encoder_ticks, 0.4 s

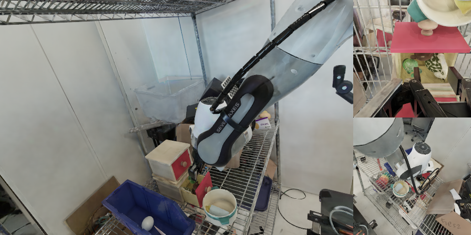R joints -14 41 9 -104 -2 165 -12, 738 -70 128, 37 4 -93, -9 100 1, 44. Camera 349 346 615, 66 -66 -36, -75 -61 -25
1884,2515,2148,869,2031,3929,1906,44

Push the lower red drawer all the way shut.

1903,2573,2128,901,2026,3959,1919,44
